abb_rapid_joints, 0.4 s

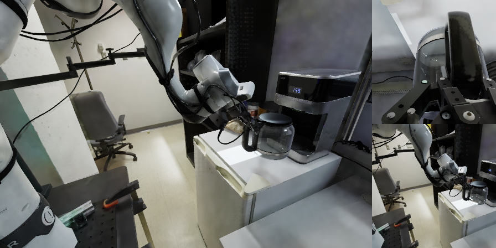R joints 42 38 -37 -118 -39 184 71, 699 110 166, 60 -15 -79, 24 97 -1, 31. Camera 248 -297 462, 33 85 -42, 92 -40 -7
MoveAbsJ [42.1,38.4,-36.8,-117.9,-38.8,183.6,71.1], vmax, fine, tool0;
g_MoveTo 30.8;

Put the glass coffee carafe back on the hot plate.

MoveAbsJ [41.6,36.8,-35.9,-118.0,-39.9,183.4,70.7], vmax, fine, tool0;
g_MoveTo 0.0;
